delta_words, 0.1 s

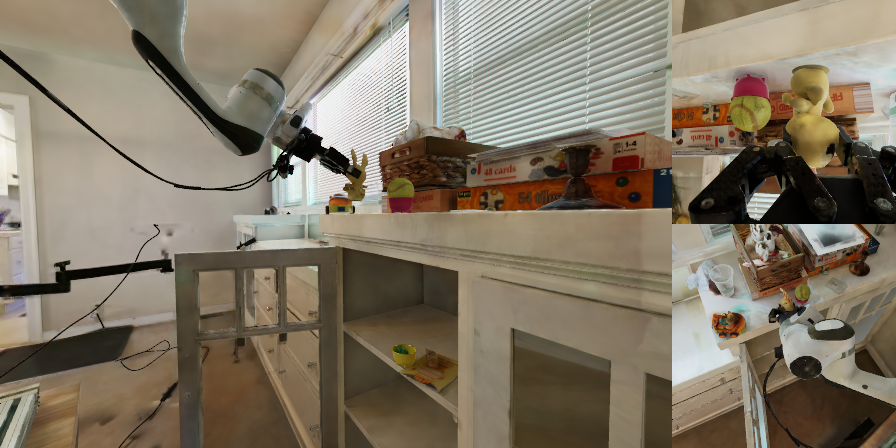R 50 -101 715, 85 51 15, -16 -3 99, 45. Camera 388, 0 4 100, 100 2 0

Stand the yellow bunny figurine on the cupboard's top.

R right 54 down 8 away 30 tipnear 1 ccw 3 tipright 4 close 41
